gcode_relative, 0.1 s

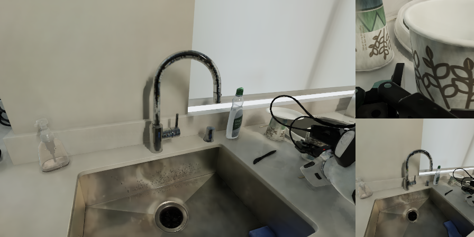R 446 -162 62, 69 -70 -18, -71 -70 0, 88. Camera 131 552 392, 84 -37 -39, -39 -92 4

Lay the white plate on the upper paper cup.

G91 G1 X-8.3 Y10.8 Z4.4 A0.8 B-0.4 C0.0 S87.6
